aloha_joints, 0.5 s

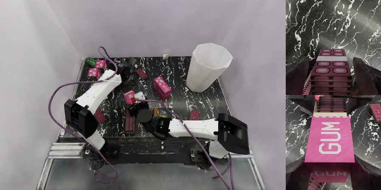R joints 75 97 58 27 43 8, 232 121 207, 85 51 -15, 51 -86 1, 54. L joints -29 97 93 -68 -26 -54, 335 183 194, 43 26 -86, 51 -86 0, 69. Camera -103 45 850, 51 4 -86, 3 -100 -2
[-0.507, 1.686, 1.618, -1.192, -0.446, -0.948, 0.74, 1.306, 1.692, 1.014, 0.464, 0.758, 0.137, 0.58]

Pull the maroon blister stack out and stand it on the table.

[-0.503, 1.692, 1.620, -1.189, -0.414, -0.944, 0.30, 1.306, 1.692, 1.014, 0.464, 0.758, 0.137, 0.15]
